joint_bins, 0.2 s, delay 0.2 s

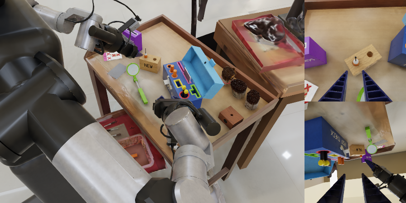R joints -21 -73 45 -112 -113 18 35, 366 -128 157, 40 70 -59, -83 55 10, 32. L joints -34 46 -51 -112 4 69 21, 467 162 102, 73 -2 -68, -3 -100 0, 29. Camera -23 -537 853, 39 48 -79, 78 -63 0

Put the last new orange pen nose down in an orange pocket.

128 128 128 128 128 128 128 80 125 124 127 140 128 121 128 73
